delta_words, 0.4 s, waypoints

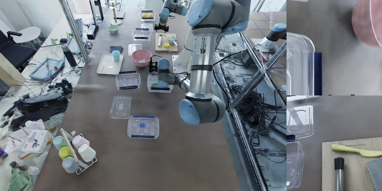R 184 874 1470, 0 86 51, 99 8 -14, 88. L 145 906 928, 4 79 62, 4 -62 79, 32. Camera 1015, 0 81 59, 100 0 0

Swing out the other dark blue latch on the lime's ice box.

R right 0 L left 6 down 1 near 102 tipaway 0 close 1
